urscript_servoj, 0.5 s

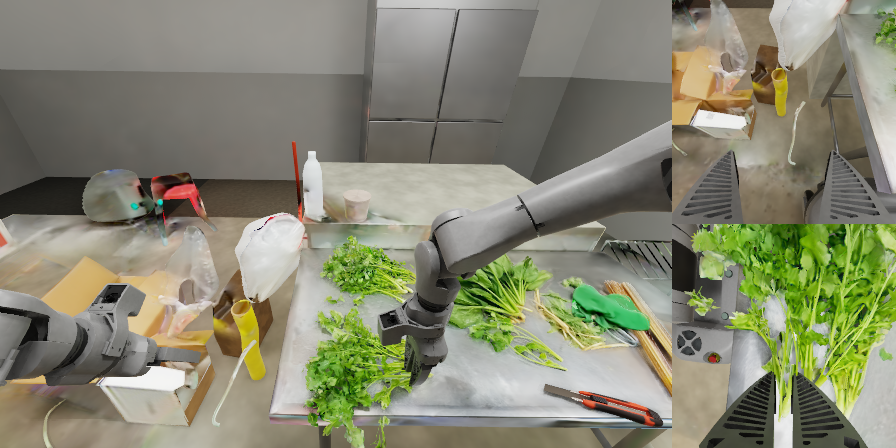R joints 59 -37 -135 -119 55 -49 26, 401 -154 18, -1 0 -100, 99 13 -1, 21. L joints 90 57 -44 -137 -124 67 62, 376 371 117, 50 1 -87, 1 -100 -1, 119. Base. Camera 41 26 636, 86 0 -51, 0 -100 1
servoj([1.0277, -0.6442, -2.3543, -2.0749, 0.9584, -0.8540, 0.4598]) # right
rq_move(211) # right
servoj([1.5663, 0.9887, -0.7603, -2.3838, -2.1691, 1.1612, 1.0829]) # left
rq_move(2) # left
set_base([0.000, 0.000, 0.0000])

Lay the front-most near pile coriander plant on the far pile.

servoj([1.1024, -0.6648, -2.3543, -2.1202, 0.9710, -0.8678, 0.5085]) # right
rq_move(219) # right
set_base([0.000, 0.000, -0.0002])
